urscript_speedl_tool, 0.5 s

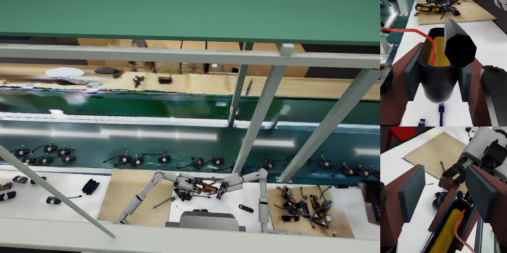R 103 1090 455, -92 38 -13, -28 -37 89, 40. L 112 1151 488, 93 34 -14, -15 1 -99, 28. Camera 1289, 0 76 65, 100 0 0

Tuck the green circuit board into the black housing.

speedl(in_tool([-0.062, 0.041, -0.022, 0.86, -1.24, -1.18]), a=5) # right
rq_move(118) # right
speedl(in_tool([0.000, 0.000, 0.000, 0.00, 0.00, 0.00]), a=5) # left
rq_move(255) # left
